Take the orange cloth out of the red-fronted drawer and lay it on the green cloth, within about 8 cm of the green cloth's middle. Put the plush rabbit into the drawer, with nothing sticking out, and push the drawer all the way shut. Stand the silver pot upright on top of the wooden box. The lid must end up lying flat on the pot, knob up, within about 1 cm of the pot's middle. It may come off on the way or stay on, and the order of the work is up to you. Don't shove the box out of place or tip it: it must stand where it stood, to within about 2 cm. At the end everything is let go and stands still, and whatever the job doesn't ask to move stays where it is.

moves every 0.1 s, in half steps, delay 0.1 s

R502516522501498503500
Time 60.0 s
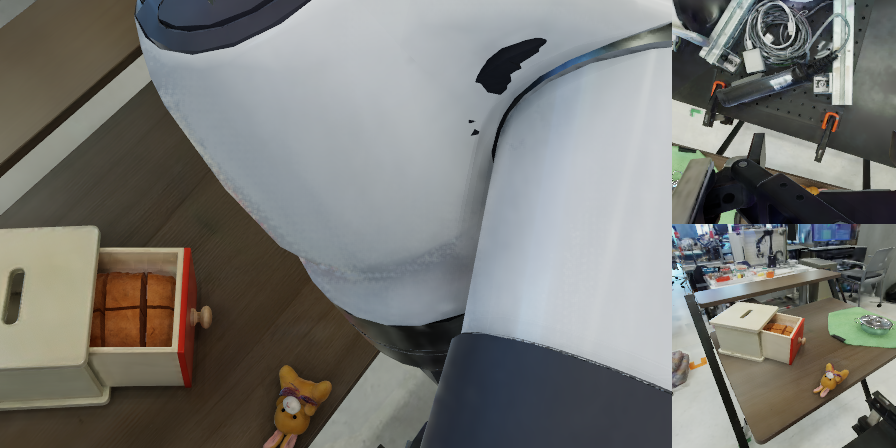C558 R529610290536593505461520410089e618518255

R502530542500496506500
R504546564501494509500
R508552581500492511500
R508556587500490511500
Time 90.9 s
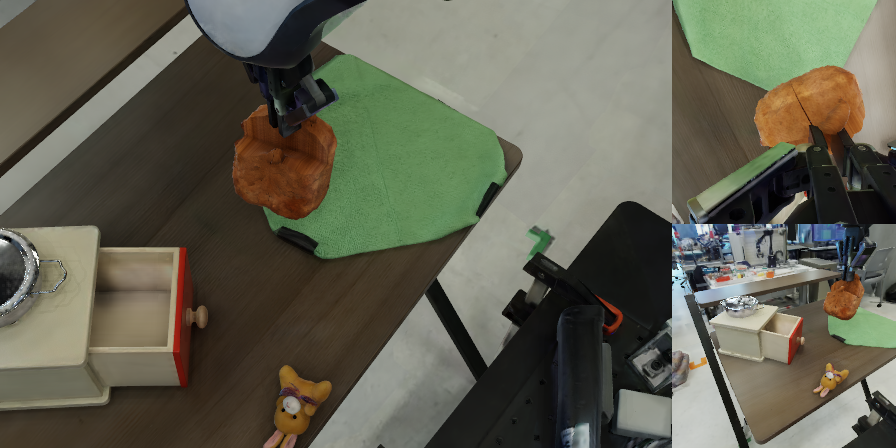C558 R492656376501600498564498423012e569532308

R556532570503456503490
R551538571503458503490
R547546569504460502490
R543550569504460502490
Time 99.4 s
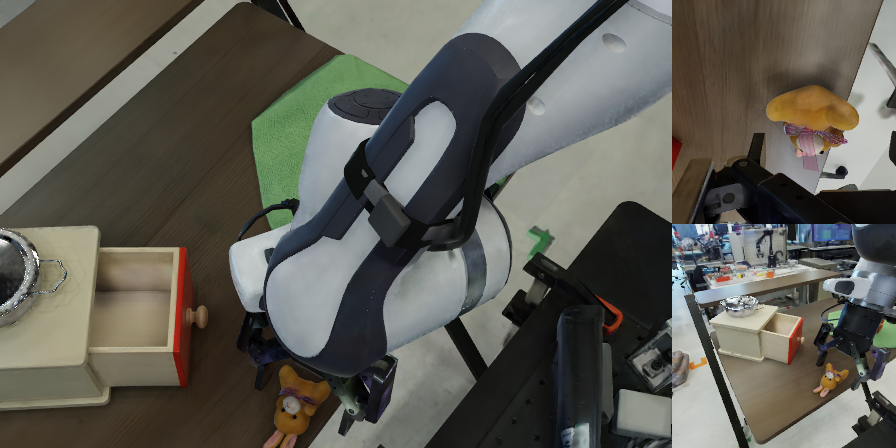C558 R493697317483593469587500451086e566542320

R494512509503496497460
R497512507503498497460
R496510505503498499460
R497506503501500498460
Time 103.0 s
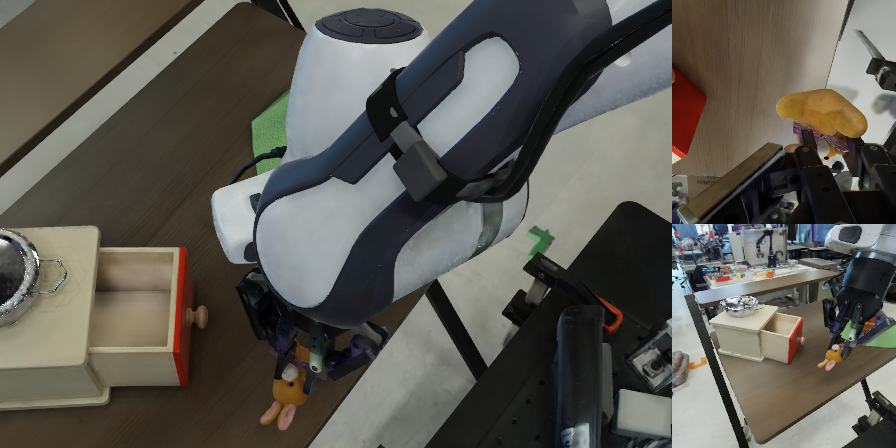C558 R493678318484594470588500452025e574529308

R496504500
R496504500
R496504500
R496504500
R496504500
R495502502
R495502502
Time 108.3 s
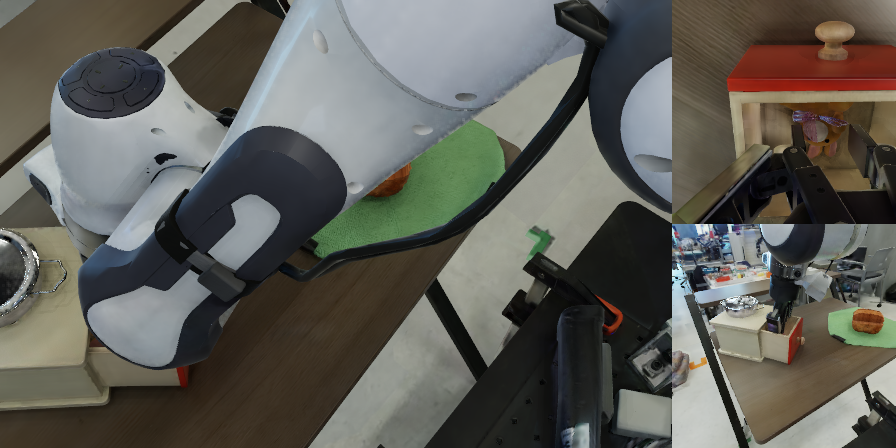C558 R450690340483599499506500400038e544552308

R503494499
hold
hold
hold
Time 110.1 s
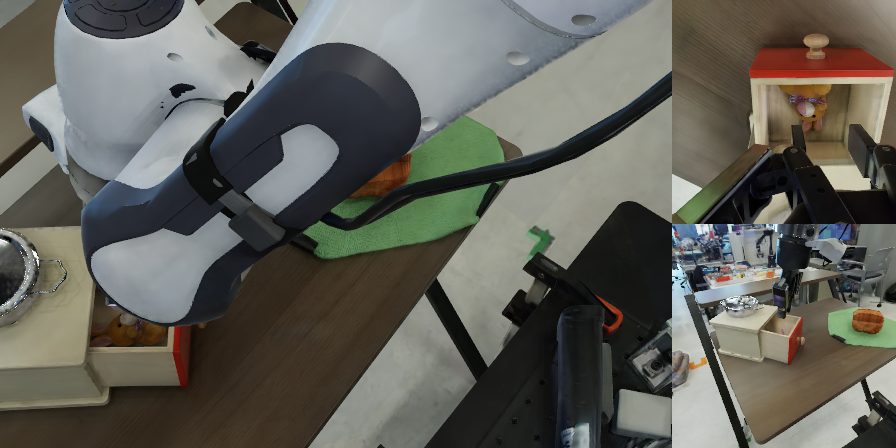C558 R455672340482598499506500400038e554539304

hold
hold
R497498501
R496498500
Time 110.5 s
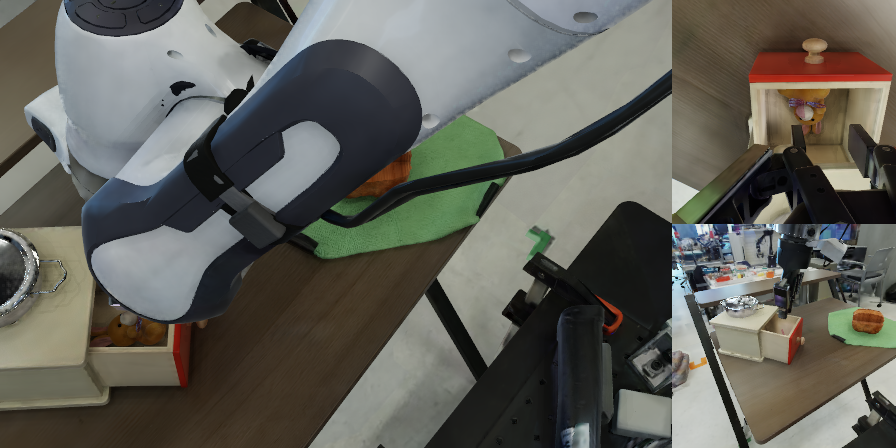C558 R455672340483599499506500400038e554539305

R496498500
R496500500
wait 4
R525506502500500511500
R552508504500500522500
R579512507500500532500
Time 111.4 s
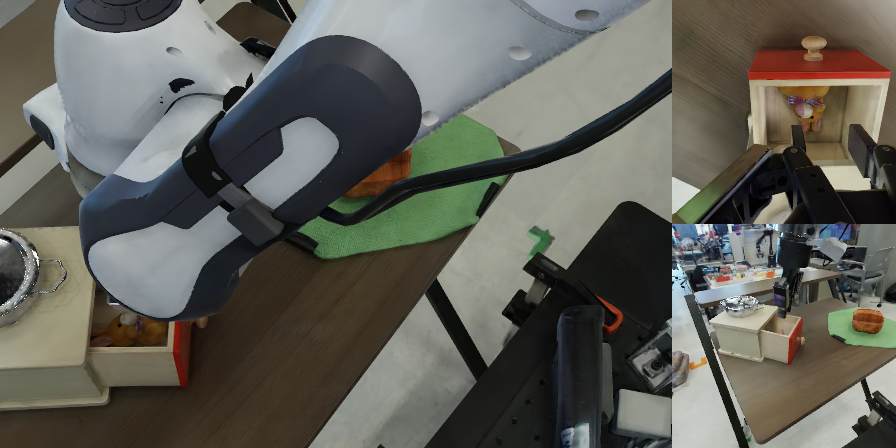C558 R455671340481598498506499400038e556539306

R603514507500502537500
R600528504502502542505
R586544501503500545505
R554564496503500545500
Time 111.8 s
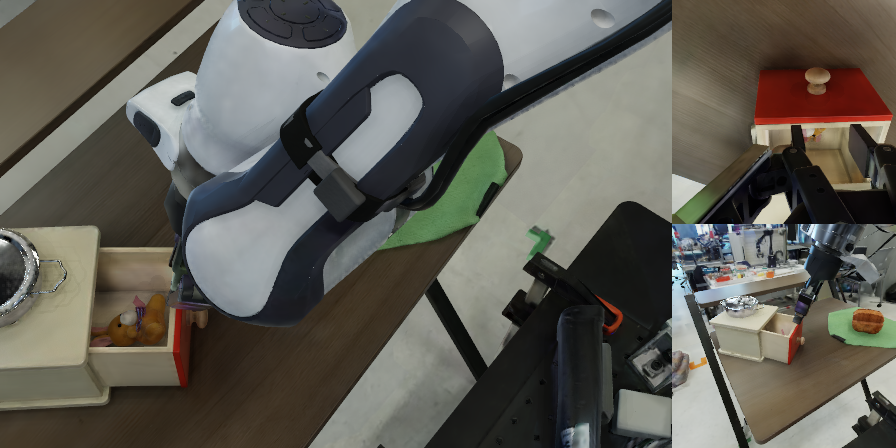C558 R466675341463593496505498400040e565538314

R517580494502500544500
R473574493501502535500
R439562490499500528500
R414538489501500518500
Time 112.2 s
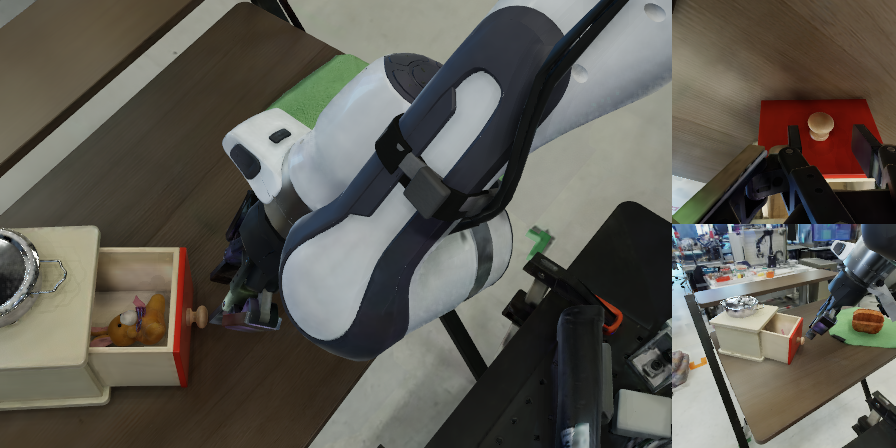C558 R472685341449586496506499400042e573548330

R399518493501500513500
R396506496503500508500
R400504500504502506500
R407506501
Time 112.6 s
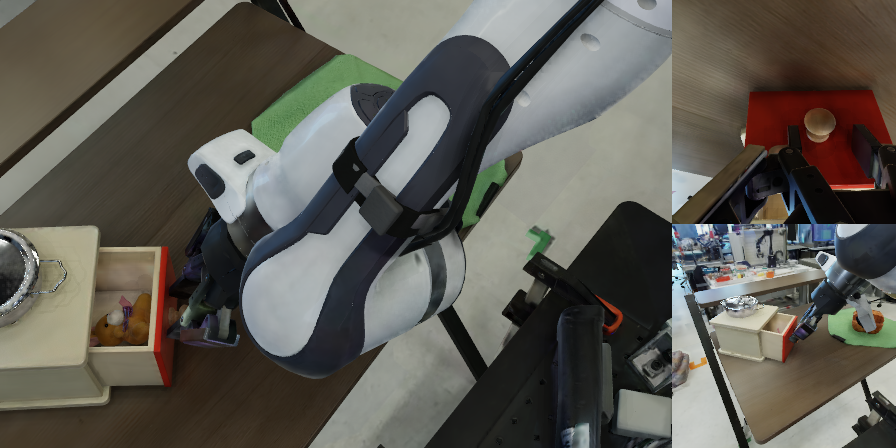C558 R458687339443582495507499400042e566557333

R409508500
R424510501
R436512502
R451512504
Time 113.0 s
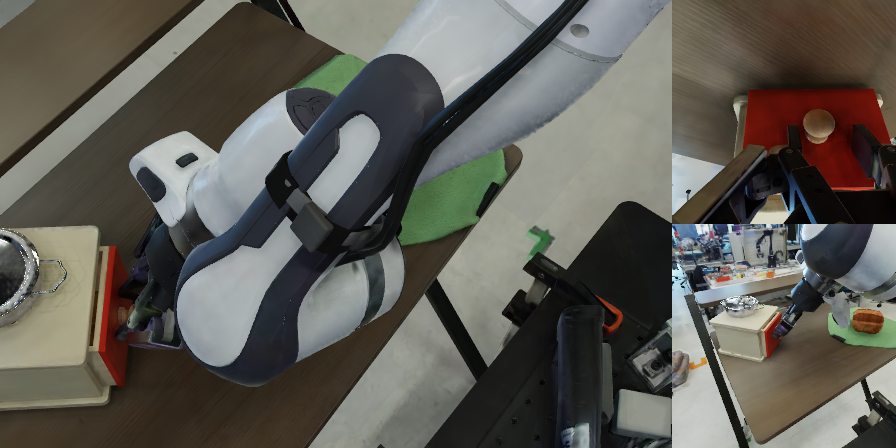C558 R447687338442582496507500400042e559559330

R459514505
R472514504
R483512506
R490512504
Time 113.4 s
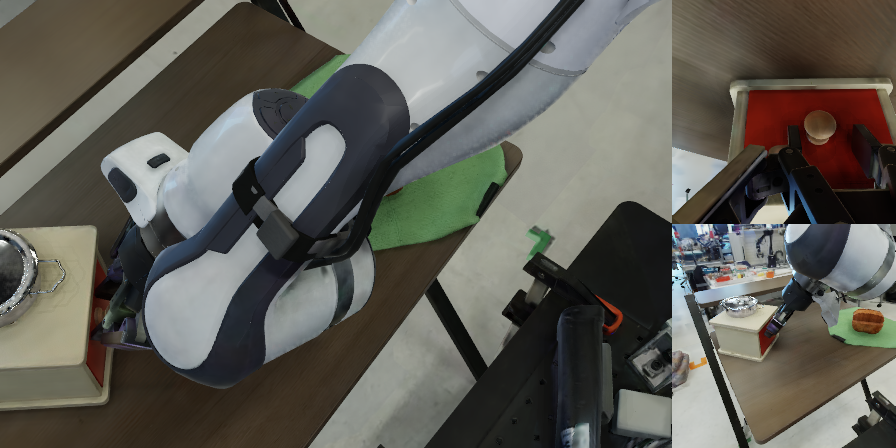C558 R443687339442582496507500400042e556560328

R492512503
R493510501
R493510501
R516496502500504494500
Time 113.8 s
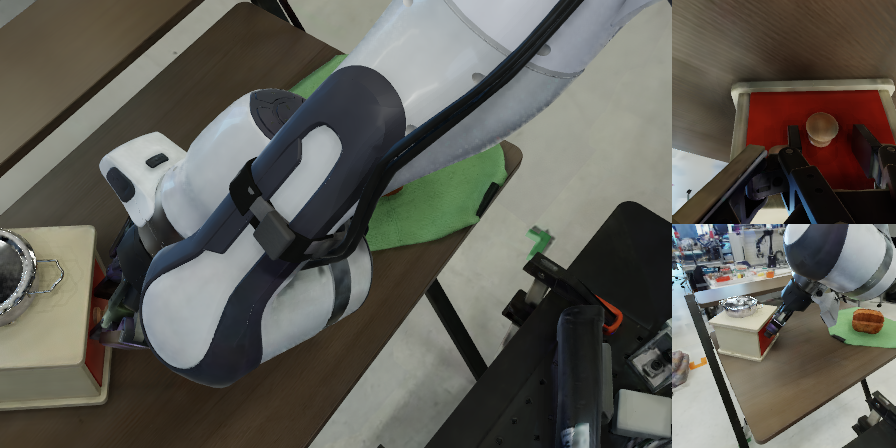C558 R443688339443582496507500400042e556560328

R538482503502502490500
R561460503502500486506
R580440505503500482506
R592410503504500476521
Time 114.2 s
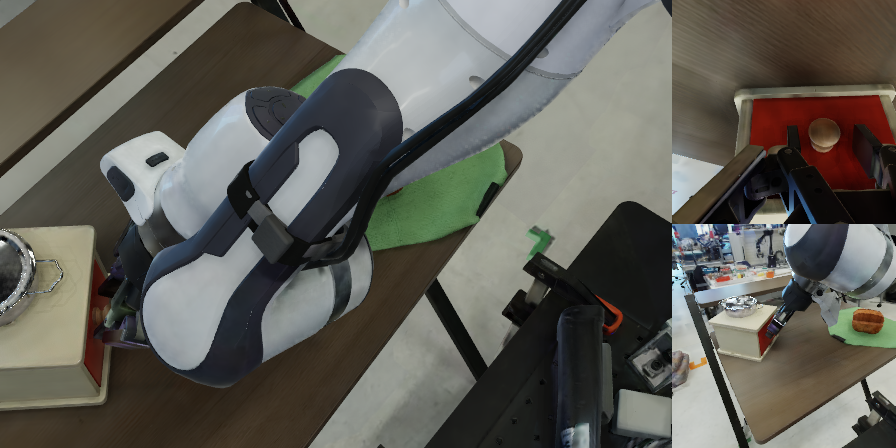C558 R445687340446584496506499400049e556556325

R600386500503500471516
R599368495504500469529
R598356493504502469519
R590370491505502472524
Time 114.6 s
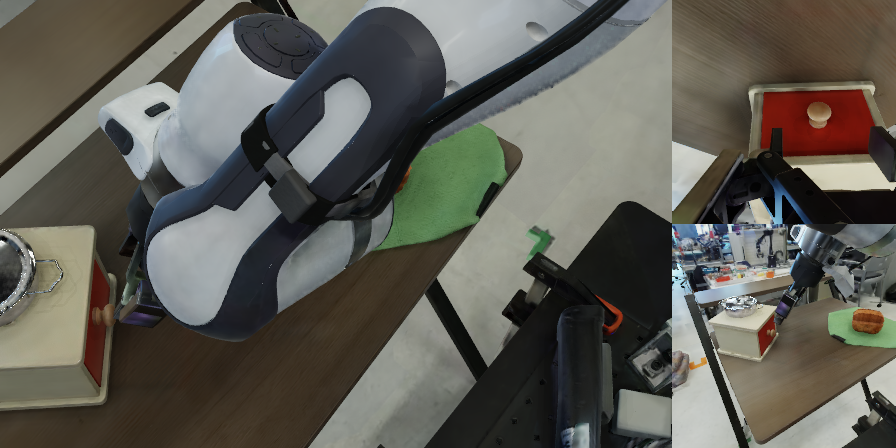C558 R452674341454589496506499400068e561543317

R584390491504502474518
R571434490503502482509
R558470491503502488500
R546496493501500492500
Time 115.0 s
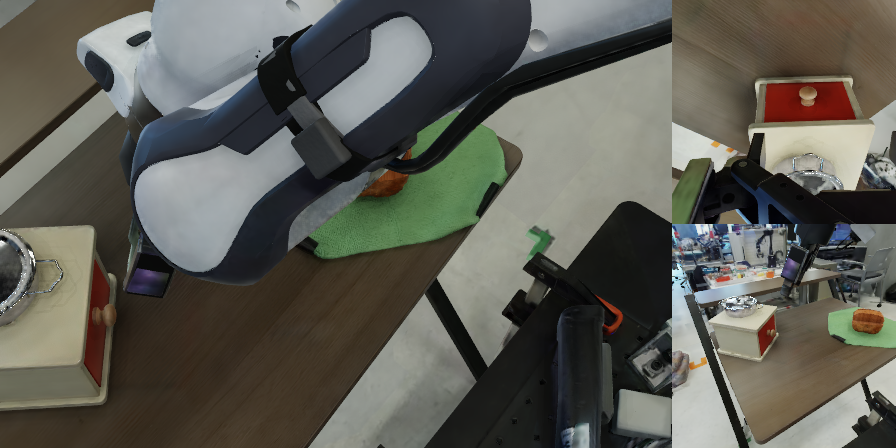C558 R459656341463593498505500400089e567530304

R539510494500500494500
R532510496
R529508497
R525504497
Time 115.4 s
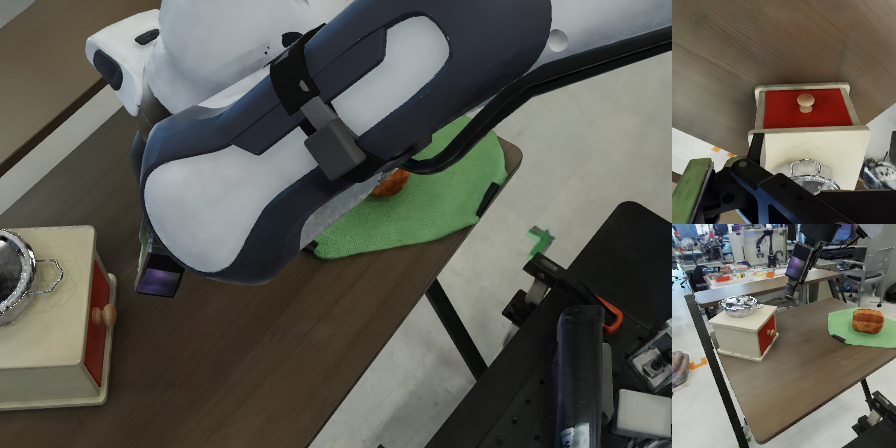C558 R461657340465594497505499400089e568529303

R518498499
R511494500
R506494500
hold
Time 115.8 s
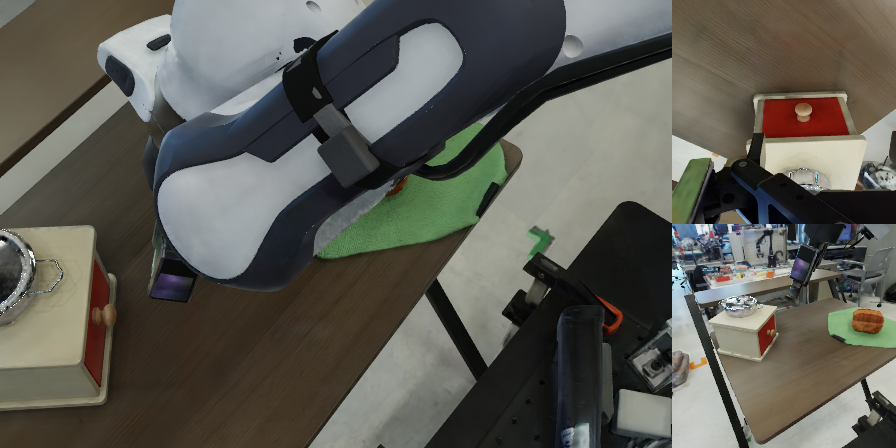C558 R463657340466594498505500400089e569528302

hold
hold
R496504500
R496502500
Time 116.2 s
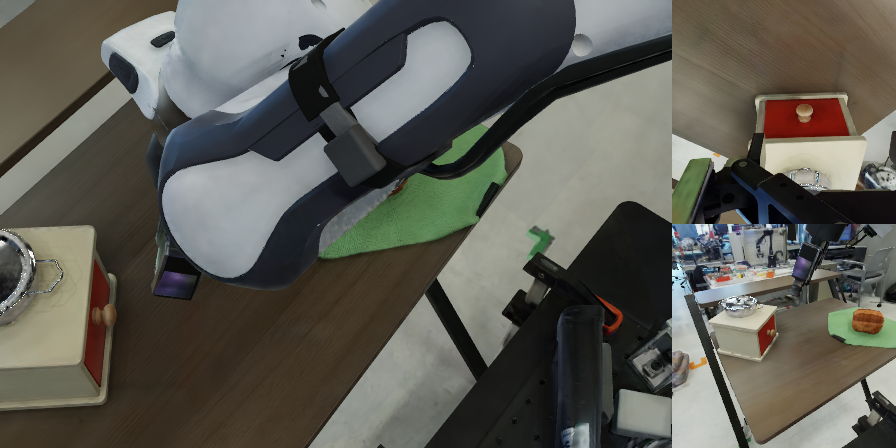C558 R464657340466594498505500400089e570528302

R496502498
R496502500
R494502500
R496502500
R496502500
R496504500
R496504500
R496504500
R496502500
R495502502
R495500502
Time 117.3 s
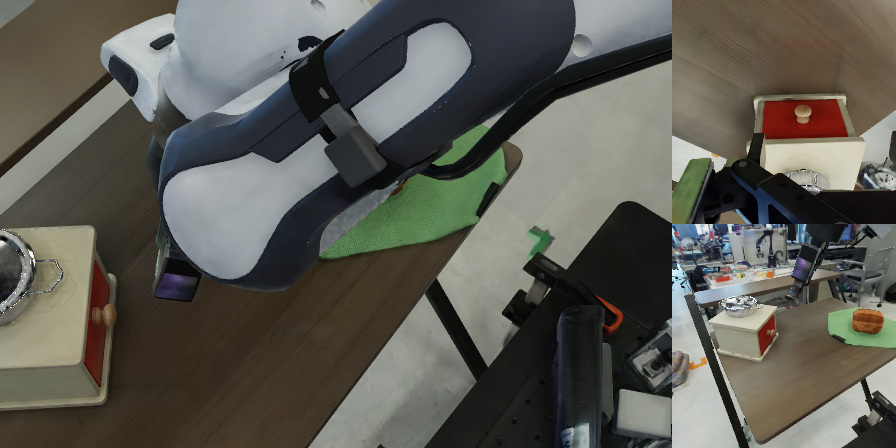C558 R464657340466594498505500400089e570528302

R497500503
hold
hold
hold
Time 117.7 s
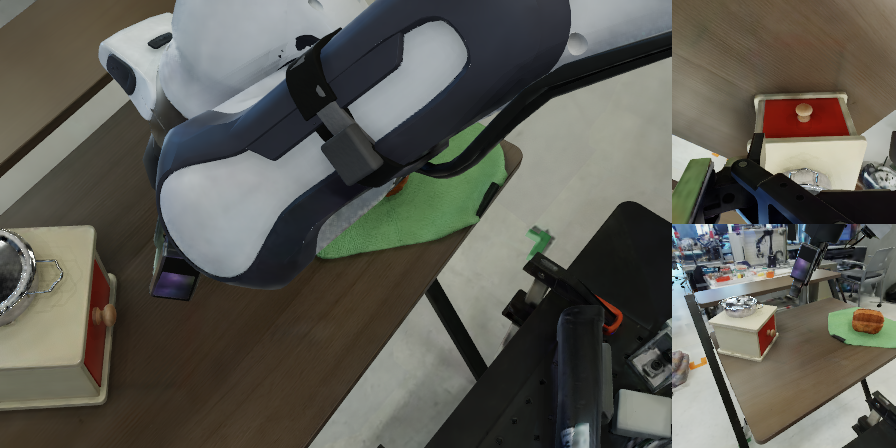C558 R464657340466594498505500400089e569528302

hold
hold
hold
hold
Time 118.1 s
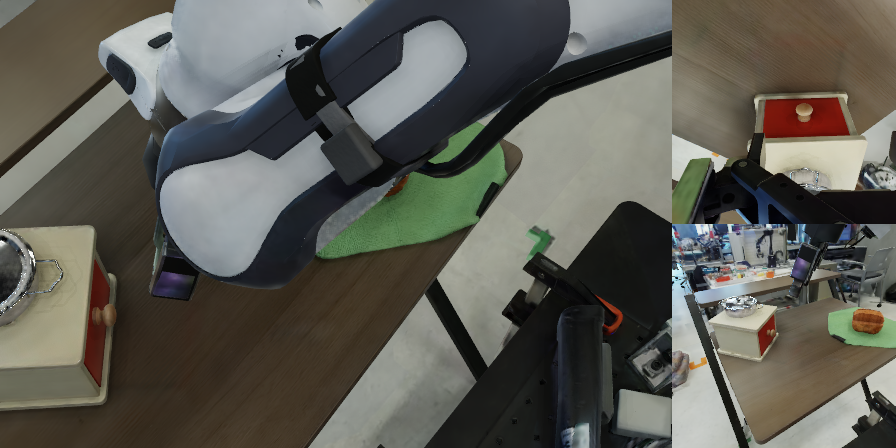C558 R464657340466594498505500400089e569528302

hold
hold
hold
hold
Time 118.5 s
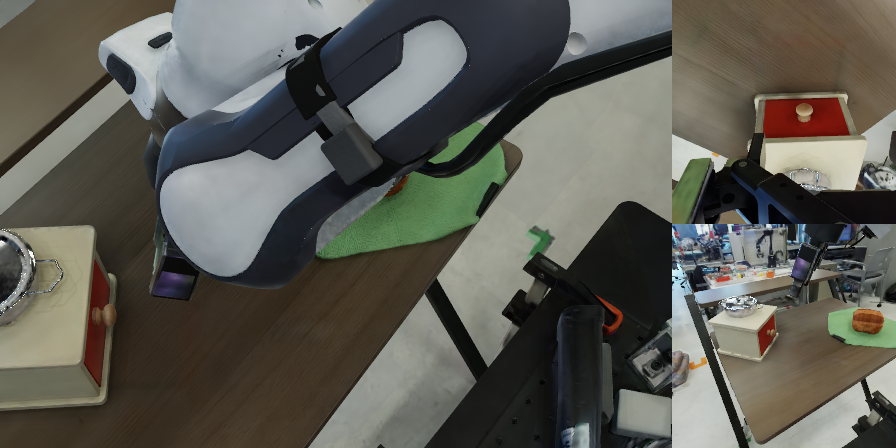C558 R464657340466594498505500400089e569528302

hold
hold
hold
hold
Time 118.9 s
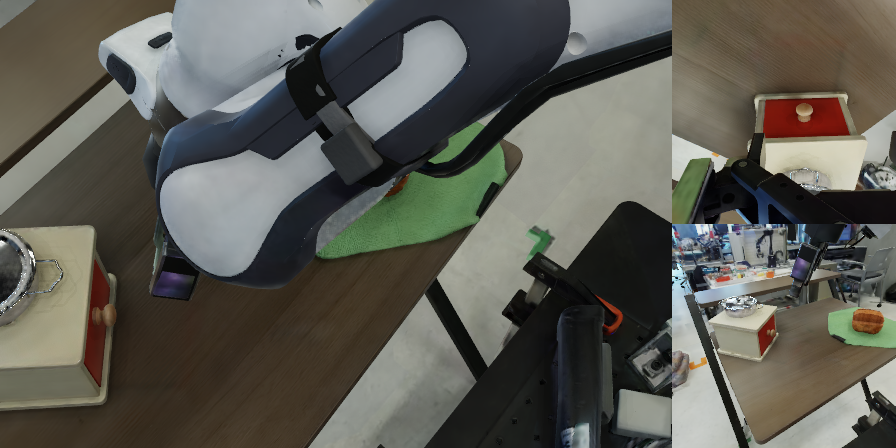C558 R464657340466594498505500400089e569528302

done
